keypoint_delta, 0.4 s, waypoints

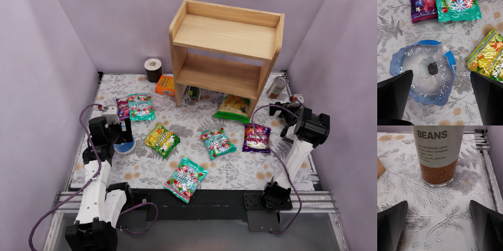R 482 922 680, -9 7 99, 100 4 9, 89. L -310 787 439, -2 58 82, 100 0 3, 85. Camera 951, -1 86 51, 100 2 0

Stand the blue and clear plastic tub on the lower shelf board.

R503497502500498500500493500 L500500499496497501505500501
